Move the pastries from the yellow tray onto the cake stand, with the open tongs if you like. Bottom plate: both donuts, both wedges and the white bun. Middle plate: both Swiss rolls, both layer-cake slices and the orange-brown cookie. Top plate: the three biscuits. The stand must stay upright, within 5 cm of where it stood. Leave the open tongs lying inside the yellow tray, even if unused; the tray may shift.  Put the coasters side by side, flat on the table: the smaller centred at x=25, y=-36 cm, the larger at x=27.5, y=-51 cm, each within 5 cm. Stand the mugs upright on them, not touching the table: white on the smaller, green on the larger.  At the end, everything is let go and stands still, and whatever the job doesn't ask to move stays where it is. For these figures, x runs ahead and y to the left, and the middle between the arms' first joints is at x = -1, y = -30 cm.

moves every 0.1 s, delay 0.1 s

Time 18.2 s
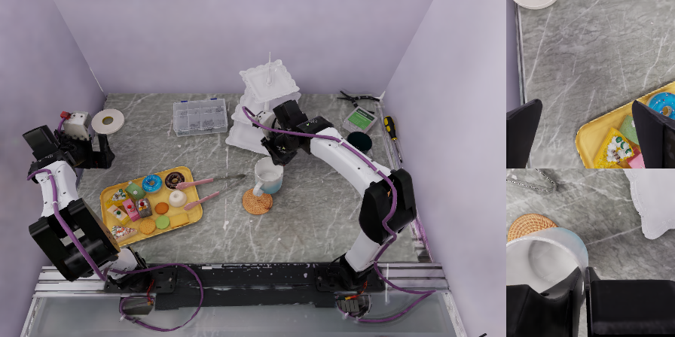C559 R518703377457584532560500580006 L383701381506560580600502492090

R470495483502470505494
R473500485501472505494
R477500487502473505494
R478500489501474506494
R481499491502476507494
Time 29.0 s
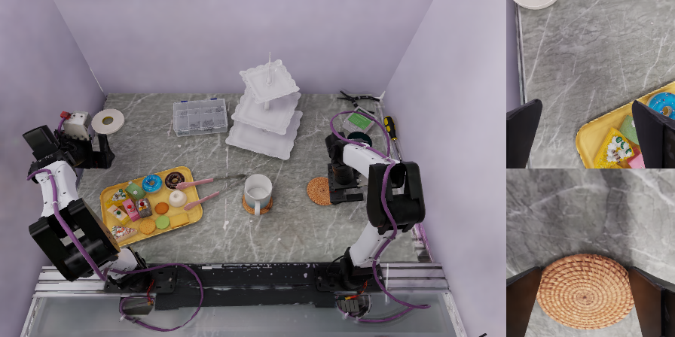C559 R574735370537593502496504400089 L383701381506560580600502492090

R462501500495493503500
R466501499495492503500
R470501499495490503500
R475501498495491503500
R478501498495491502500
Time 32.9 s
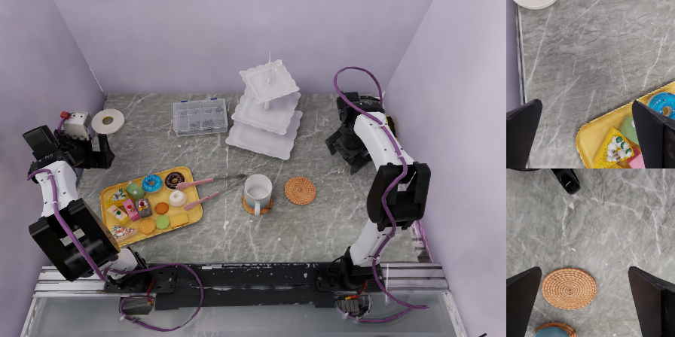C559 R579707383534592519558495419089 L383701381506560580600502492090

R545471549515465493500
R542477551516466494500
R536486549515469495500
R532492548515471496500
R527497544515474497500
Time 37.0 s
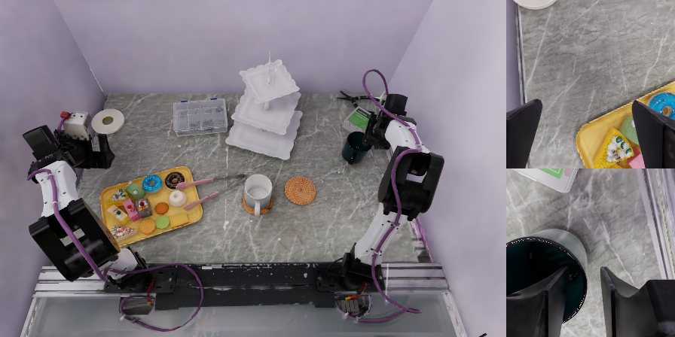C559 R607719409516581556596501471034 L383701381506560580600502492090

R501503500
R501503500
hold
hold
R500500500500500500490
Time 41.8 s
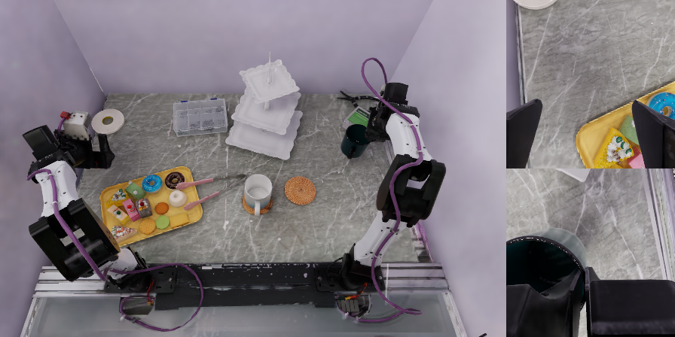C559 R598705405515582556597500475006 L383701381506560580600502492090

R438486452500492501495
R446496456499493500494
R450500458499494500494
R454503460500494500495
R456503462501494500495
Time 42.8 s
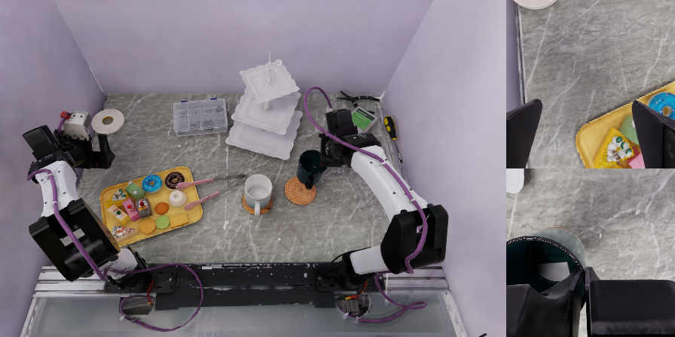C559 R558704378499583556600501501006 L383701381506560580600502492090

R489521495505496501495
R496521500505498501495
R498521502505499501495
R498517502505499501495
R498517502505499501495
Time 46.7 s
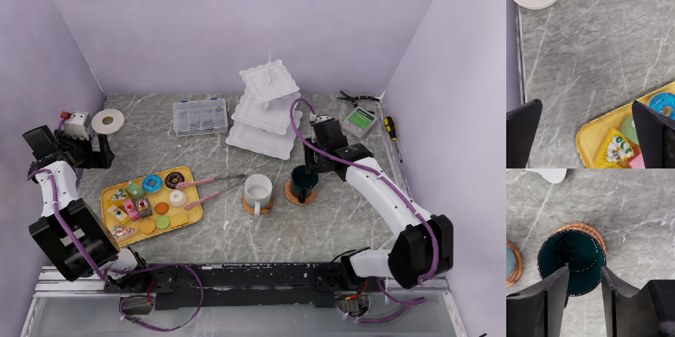C559 R547701375488577563598500519035 L383701381506560580600502492090

R431476495505471503500
R424480496505469503500
R419488497505468504500
R416492498505468504500
R414494498506468506500
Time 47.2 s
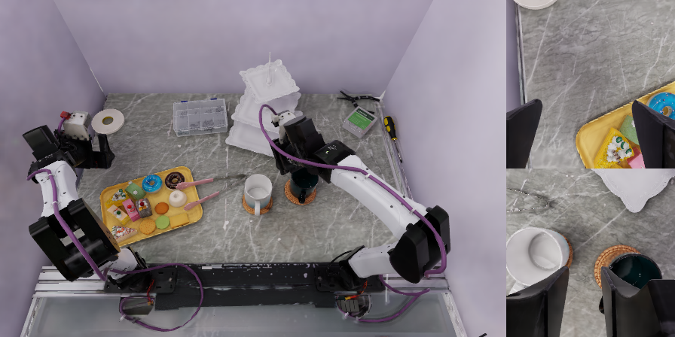C559 R521693371462571560584500554035 L383701381506560580600502492090

R412492497506468508500
R411494496506467509500
R411496495506467510500
R411500493506466510500
R411502490505466511500
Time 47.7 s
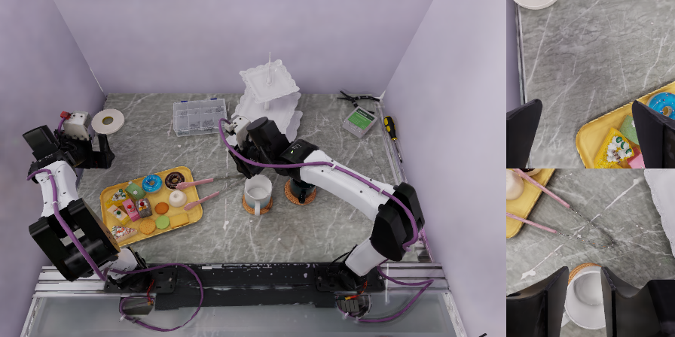C559 R491693368438564544558500582035 L383701381506560580600502492090

R412504488504465512500
R413506486504465513500
R416509483503465513500
R418511481502465514500
R421514479501466514500
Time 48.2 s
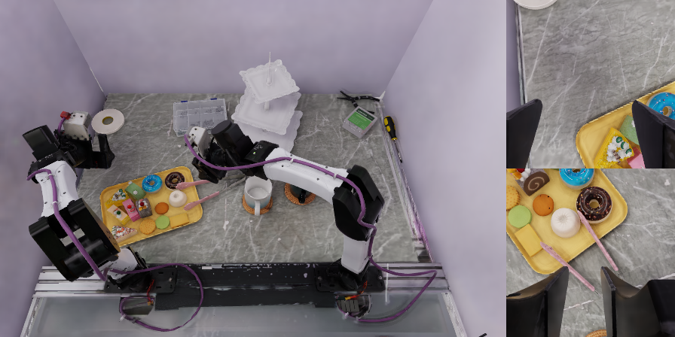C559 R461698363419555518523501597035 L383701381506560580600502492090

R425516478500466514500
R434518478499469513500
R440518477498471512500
R449518478497474510500
R455517479497476510500
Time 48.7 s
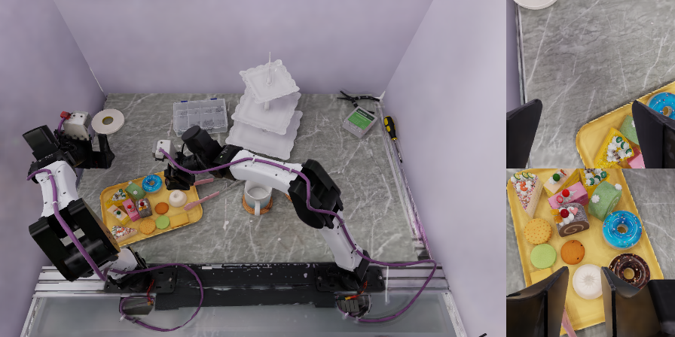C559 R436706357411544489489501599035 L383701381506560580600502492090

R463517481496479508500
R469518482496481507500
R476517485496484505500
R480516487496487504500
R488513489496490502500
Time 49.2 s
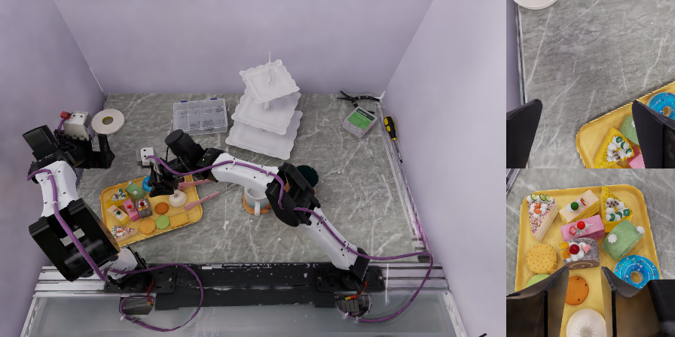C559 R423710353411536472470500595035 L383701381506560580600502492090

R494511491496493501500
R498509492497494500500
R499508493497495499500
R499509494497496499500
R499509494497496499500
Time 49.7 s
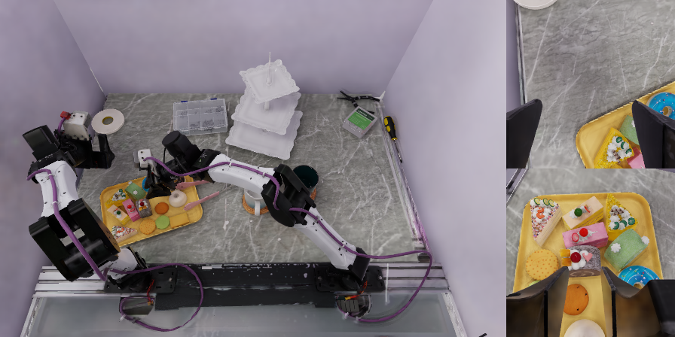C559 R421711352411534468466500594035 L383701381506560580600502492090

R500510494497496499500
R501511495497497498500
R501507497498498498500
R501502498
R500498500
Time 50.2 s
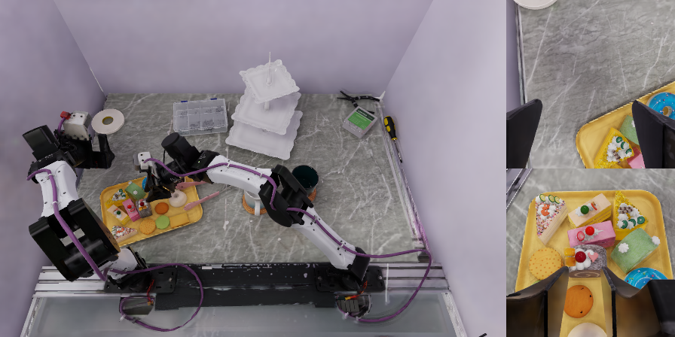C559 R421714351413534464463503593035 L383701381506560580600502492090

R500497500
R500497501
R500497501
R500497501
R500498501
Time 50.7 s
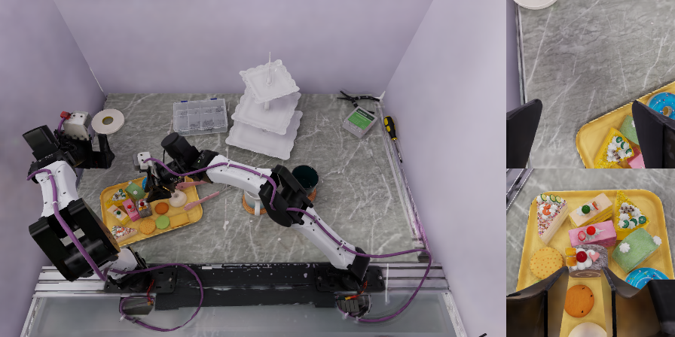C559 R421714350413534464463503593035 L383701381506560580600502492090

R500498501
R500498501
R500498501
R500498500
R500498500
R500498500
hold
R500498500
hold
R494506496500498501535
R489514492500495501535
R486521492500494501525
R486531492500493500500
R493541494499495498500
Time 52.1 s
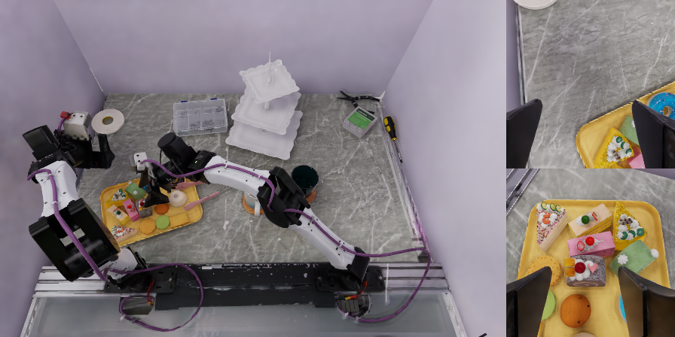C559 R417713349413532462460500592069 L383701381506560580600502492090

R498543496498497497500
R502538498498498497500
R502533498498498498500
R502529498
R503528497498499498500
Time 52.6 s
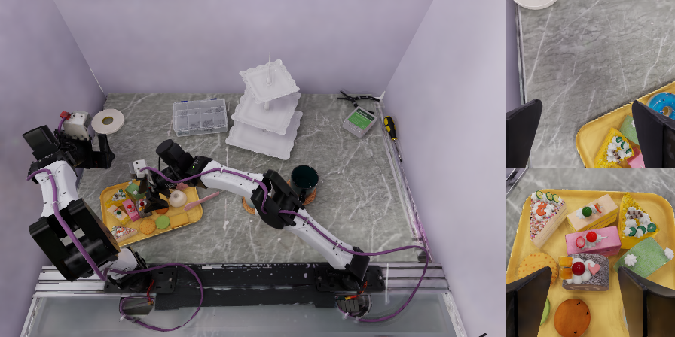C559 R416721348414533460458500591069 L383701381506560580600502492090

R503526497498499498500
R503523498498499498500
R502517498
R501516498
R502516498
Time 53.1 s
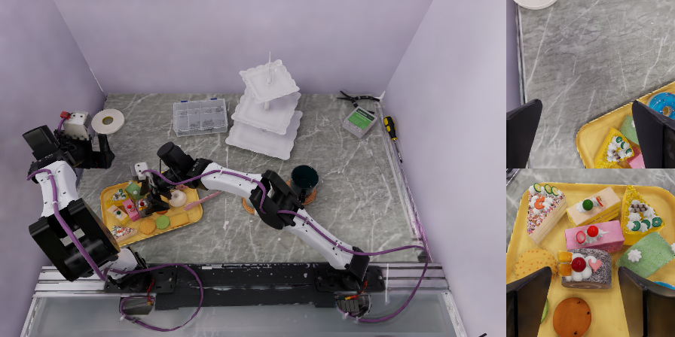C559 R416724348414533460458501591069 L383701381506560580600502492090

R502516498498499498500
R502512498498499498500
R501505499
R501498500
R500495501
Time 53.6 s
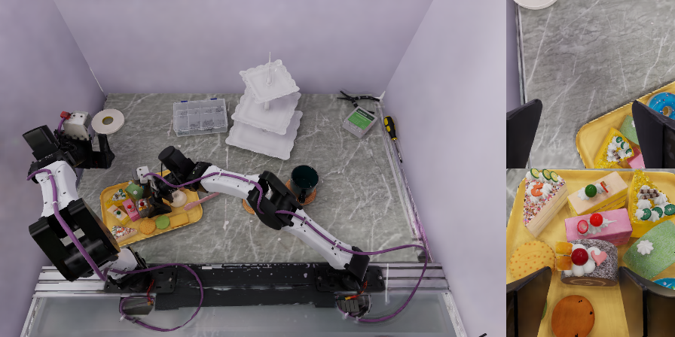C559 R417729347416534458457503590069 L383701381506560580600502492090

R500495501
R500495501
R500495501
R500495501
R500495501
R500495501
R500496501
R500496501
R500496500
R500496500
R500496500
R500496500
R500496500
R499496500500500500493
R499496501500500500493
R499496501500500500486
R499495501501500501486
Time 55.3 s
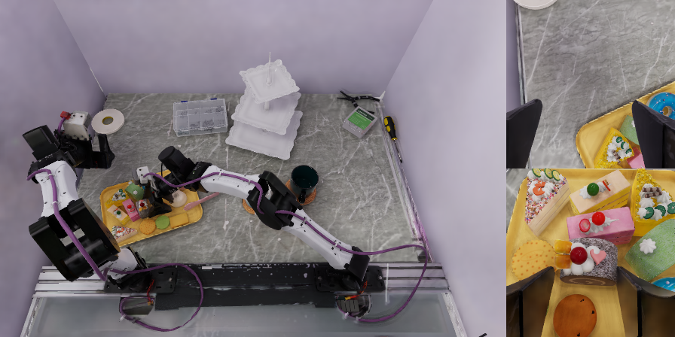C559 R417729347416534458456504590062 L383701381506560580600502492090

R499497501501500501486
R499498500501500501486
R499498500501500501486
R499498501501500501486
R499498501501501501486
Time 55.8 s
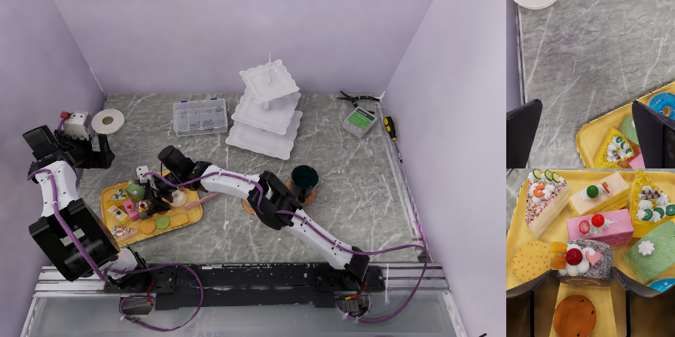C559 R417729347416534458456504590050 L383701381506560580600502492090

R499498501501501501493
R499498501500500501493
R500498501500501501493
hold
hold
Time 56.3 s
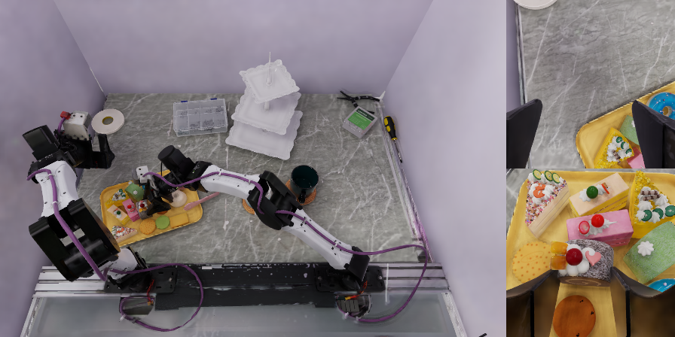C559 R417729347416534458456503590050 L383701381506560580600502492090

hold
R500498501
hold
hold
hold
hold
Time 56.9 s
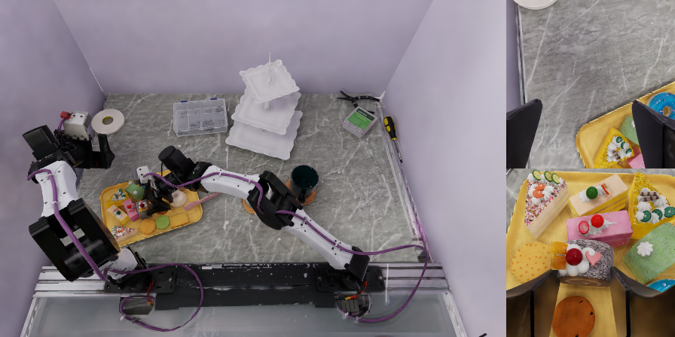C559 R417728347415533458456503590050 L383701381506560580600502492090

hold
hold
hold
hold
R500491500501500501490
R500482500502500502490
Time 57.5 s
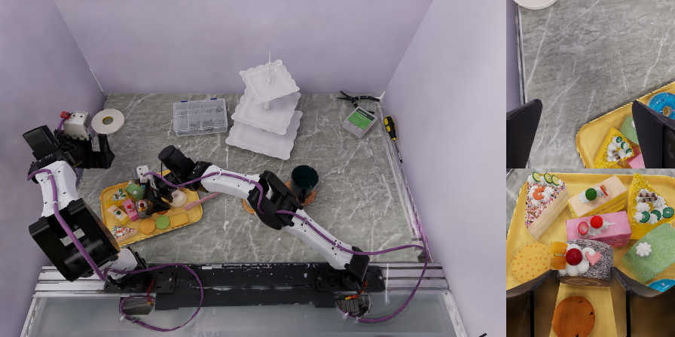C559 R417728347415533458457503590051 L383701381506560580600502492090

R500469500503500504490
R500460500503499505490
R505461502503500505490
R509467504502501504490
R520475508501503502490
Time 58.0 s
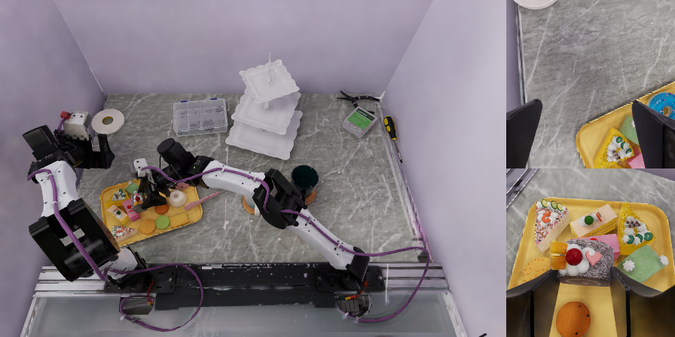C559 R416716348413529460457497590051 L383701381506560580600502492090

R528479514500505502490
R540478524500508502490
R548473532500510502490
R557467538500512503490
R563463540500513503490
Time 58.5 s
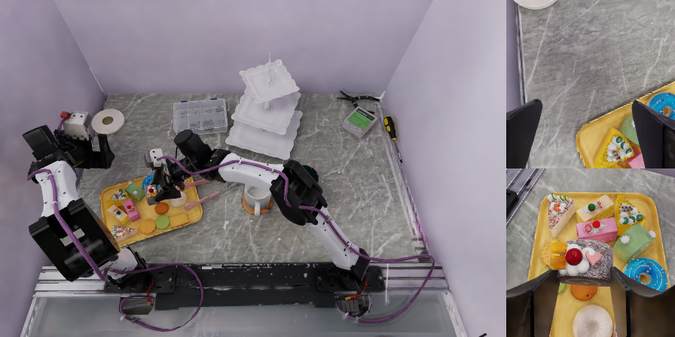C559 R430707352411529466464499593051 L383701381506560580600502492090

R568465539500514503490
R570469539499514503490
R572475537499514502490
R573480537498514502490
R574485536497514502490
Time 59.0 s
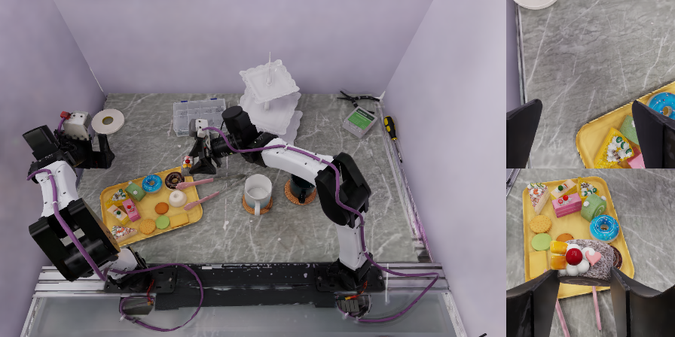C559 R458691368404526486485496599051 L383701381506560580600502492090

R574488535497514502490
R574491536497514502490
R573493536497514502490
R571498535496513502490
R570502534496513502490
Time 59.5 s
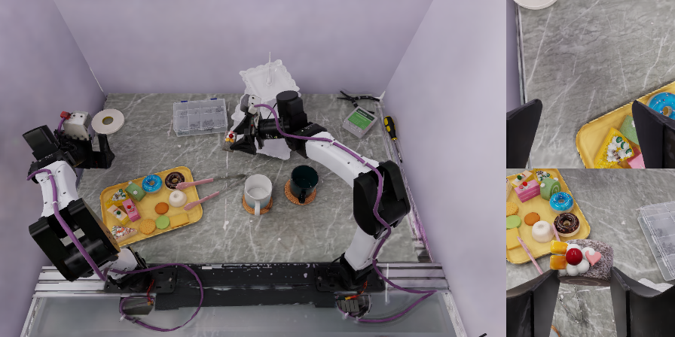C559 R489682385403522510509495599051 L383701381506560580600502492090

R566508532495512501490
R562510531495512501490
R557512529495512502490
R554514528495512502490
R549516527496511503490
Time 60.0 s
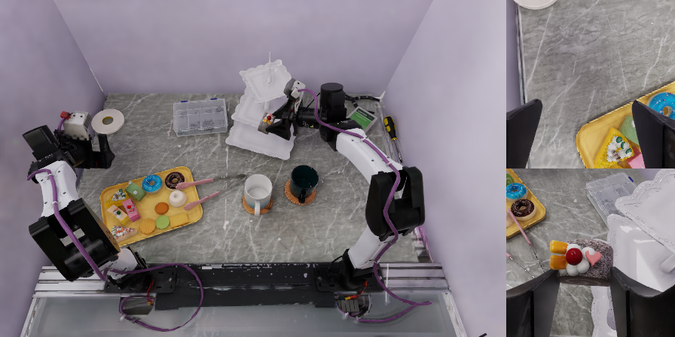C559 R515680399407520531531496595051 L383701381506560580600502492090

R544514529497511503490
R539516530498511503490
R536519532497511503490
R529525533496511503490
R525531534494511503490
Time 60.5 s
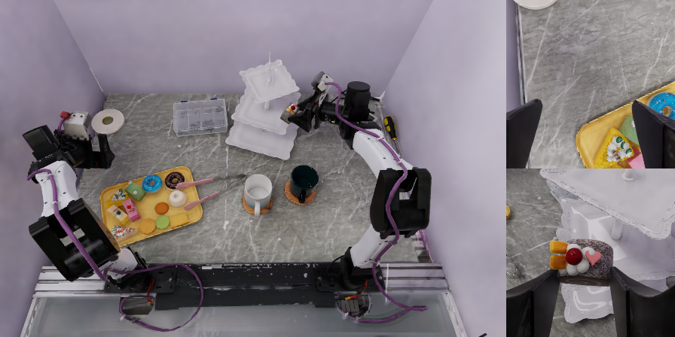C559 R532678409413515547547496588051 L383701381506560580600502492090

R515534532493510503490
R509533529493509502490
R505529522494506502490
R504525516495504501490
R503522512496502500490
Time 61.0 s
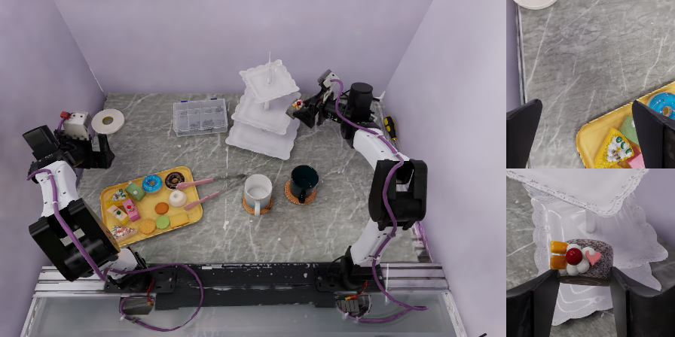C559 R537682417418514555555499583051 L383701381506560580600502492090

R502522510496502500490
R502523509495501500490
R502523509495501500490
R502523507495501500490
R501516505496501500490
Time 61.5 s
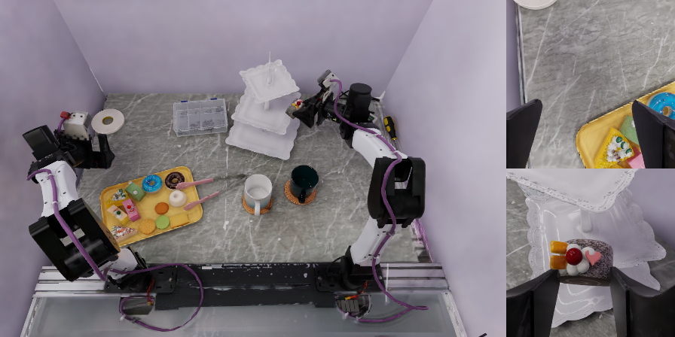C559 R537685418418515556556501583051 L383701381506560580600502492090

R502506503
R501499501
R501497500
R501498500
R501498500
R501498500
R500498500
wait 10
R493498504
R487498509
R481499514
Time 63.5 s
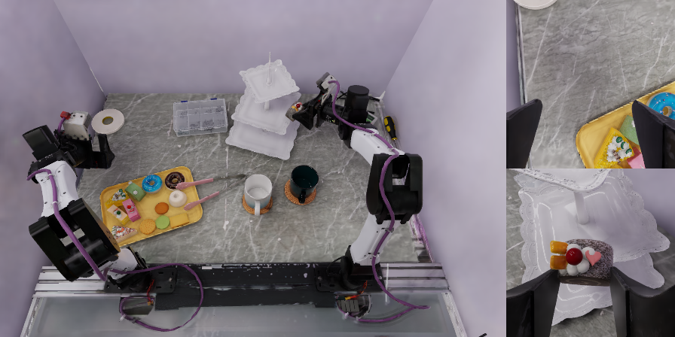C559 R537688420419516556557503582050 L383701381506560580600502492090

R477502518
R476509517
R479513516
R483514514
R485512513
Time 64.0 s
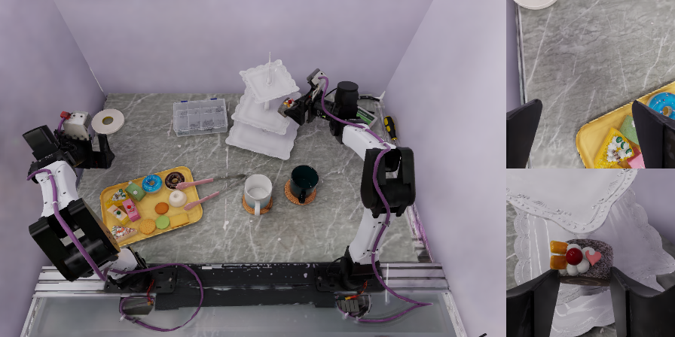C559 R531690424419516556557503582050 L383701381506560580600502492090

R486511511
R487510509
R490507507
R493504505
R495502504
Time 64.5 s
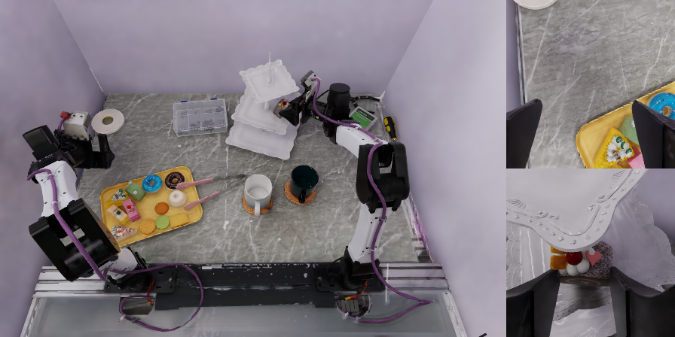C559 R527694427419517556558503582050 L383701381506560580600502492090

R496502503
R495502503
R495503503
R496502502
R497501501
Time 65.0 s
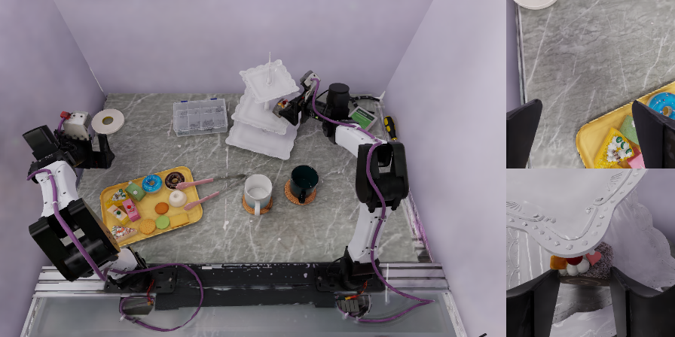C559 R527694427419516557558503582050 L383701381506560580600502492090

R499500501
R500500501
hold
hold
hold
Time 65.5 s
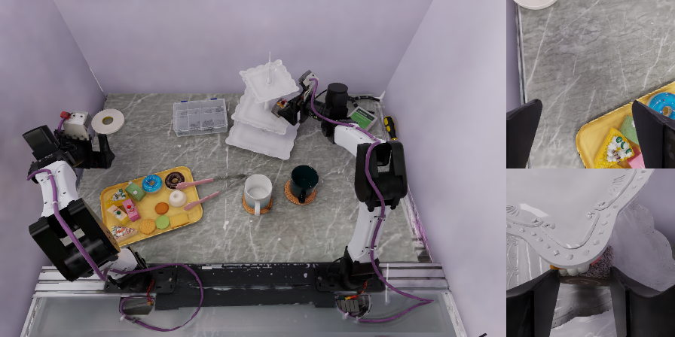C559 R526694428419516556558503582050 L383701381506560580600502492090

R500499499500500500514
R500499500500500500513
R504494496500500500511
R509489493
R514485489
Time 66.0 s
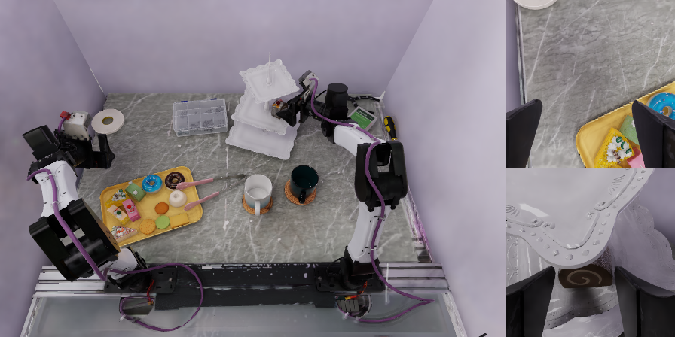C559 R526694428419516557558503582062 L383701381506560580600502492090

R518482484
R523480476500497500500
R528480469500496500500
R518485456500492499500
R506491447499489499500
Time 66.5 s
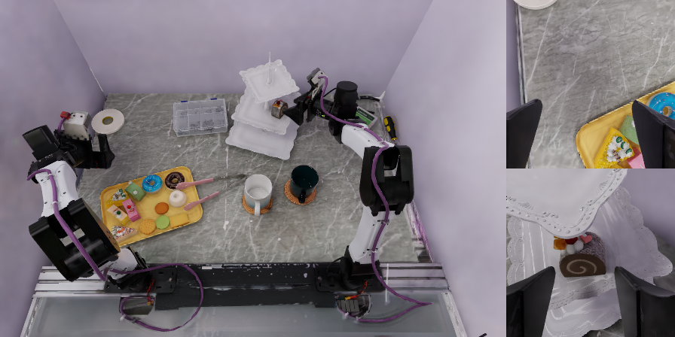C559 R532689425419515557558503581062 L383701381506560580600502492090

R484495441499486498500
R471495440499485498500
R459497442499484498500
R449500441499483499500
R448504443499484499500
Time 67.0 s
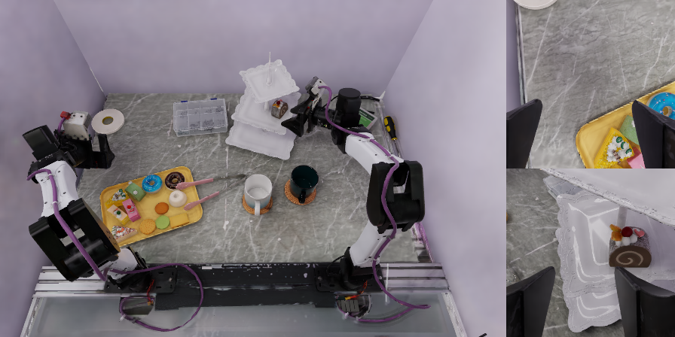C559 R525685408413515546547502588062 L383701381506560580600502492090

R449507446499486499500
R447505448500488499500
R444503450501489499500
R440503450501489500500
R438505450501490500500
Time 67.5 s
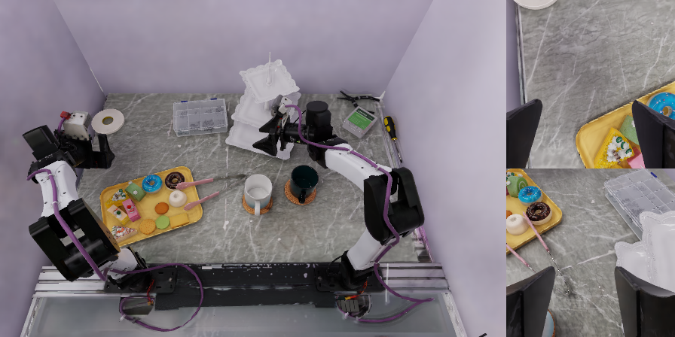C559 R501688389405517526527502596062 L383701381506560580600502492090

R437508451500491500500
R437512453500492500500
R436518456499492500500
R435524460498493499500
R434525463498493499500
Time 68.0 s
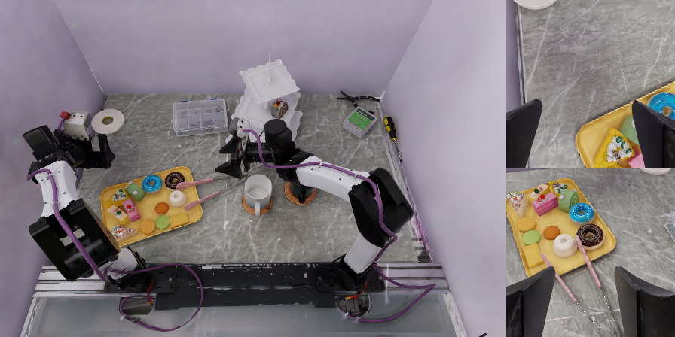C559 R473690367402517509509501600062 L383701381506560580600502492090

R432517465500494500500
R432512465501494502500
R432512465501494502500
R433516466501494502500
R435519468500495501500
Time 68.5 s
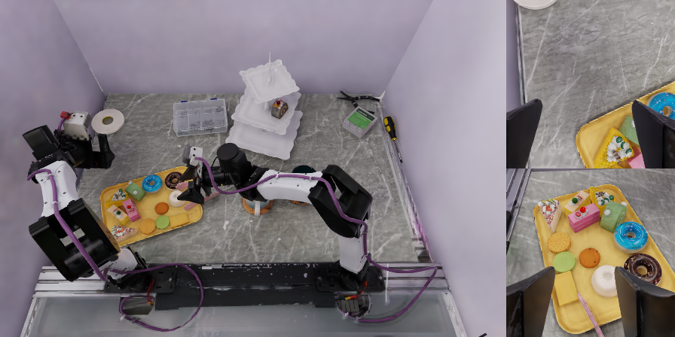C559 R445700349402518495495503600062 L383701381506560580600502492090

R440520471500496501500
R445519473500496500500
R452516477500497501500
R457514480500497501500
R465514483
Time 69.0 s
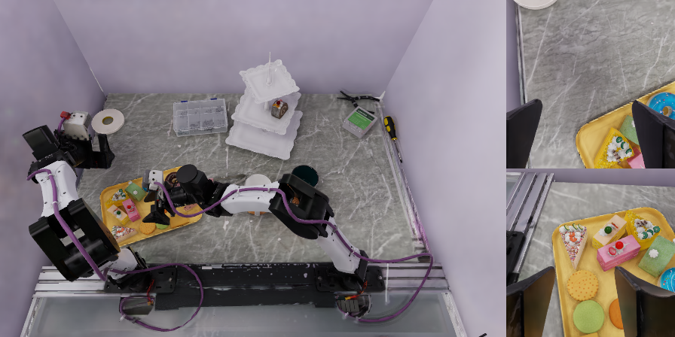C559 R421708335403517485485502599062 L383701381506560580600502492090

R469514485500499499500
R476512488499499498500
R481511490499499498500
R490510495
R497509499
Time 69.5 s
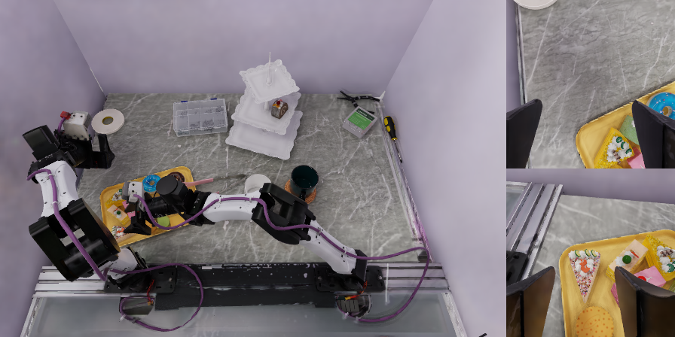C559 R409711329403515482482501598062 L383701381506560580600502492090

R501508501499501497500
R502506502499501497500
R502505502
R502505501
R501503501
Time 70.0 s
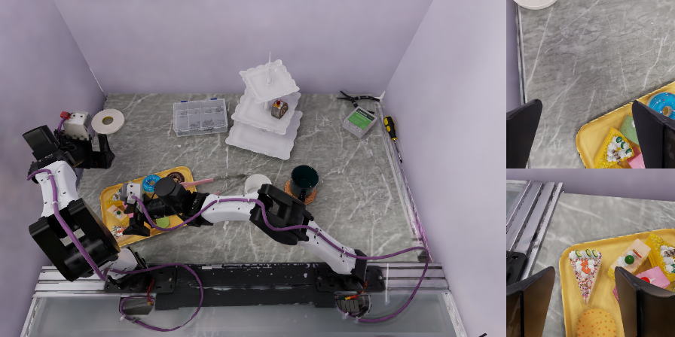C559 R409713329403516482482502598062 L383701381506560580600502492090

hold
hold
hold
hold
R492508499500499501493
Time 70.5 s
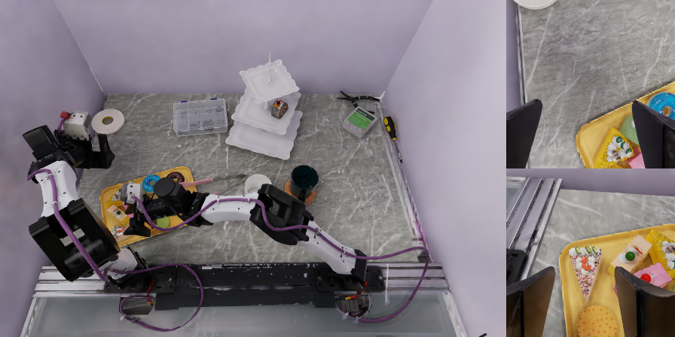C559 R409714329403517482483502598062 L383701381506560580600502492090

R484517497500498501493
R481526496500498501488
R483533494500498500493
R490531493500498500495
R493522494
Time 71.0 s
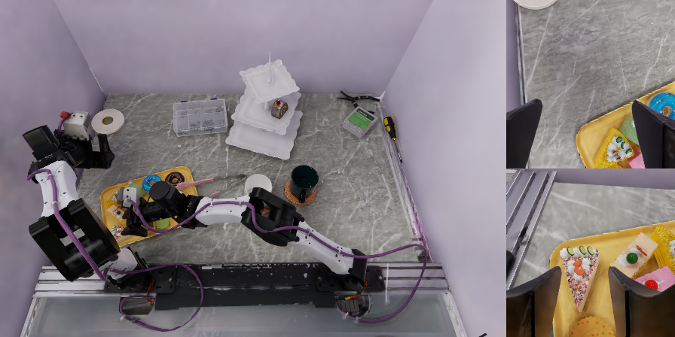C559 R404723329403519482482503598050 L383701381506560580600502492090

R496513496501499503500
R497508497502499504500
R497501498502499505500
R497498497502499504500
R498497497501499504500
